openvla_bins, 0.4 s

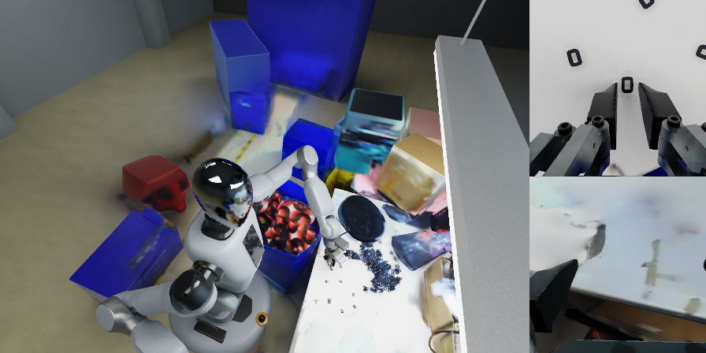R 20 757 893, 82 47 33, -14 72 -67, 98. L 352 472 1375, 16 81 56, -77 46 -45, 20. Camera 1347, 0 -69 -72

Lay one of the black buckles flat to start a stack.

128 128 128 128 128 128 255 128 133 133 128 128 128 51
